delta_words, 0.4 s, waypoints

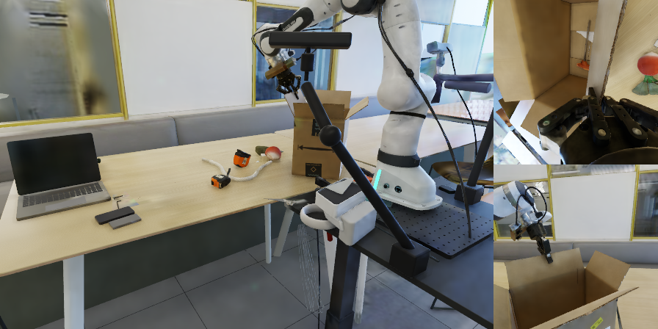R 233 168 1464, 51 86 2, -83 48 27, 4. Camera 496, 0 33 95, 100 0 0

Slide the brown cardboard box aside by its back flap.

R right 20 up 6 near 4 ccw 15 close 4
